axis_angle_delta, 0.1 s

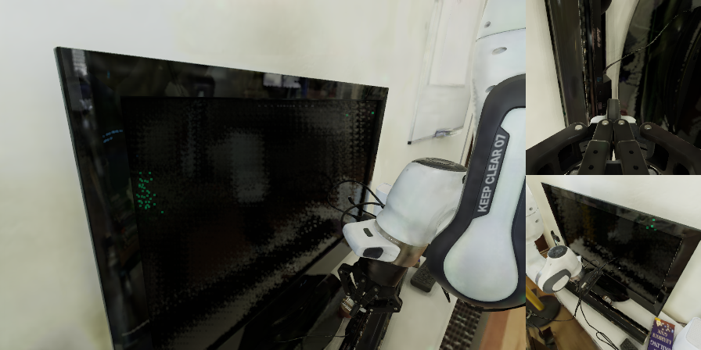R 435 38 109, 24 8 -97, 93 28 25, 0. Camera 206 447 535, 77 -56 -30, -58 -81 2

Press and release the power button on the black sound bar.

position: 0.3 -0.7 -0.9; rotation: -0.64 -0.34 0.69 0.2
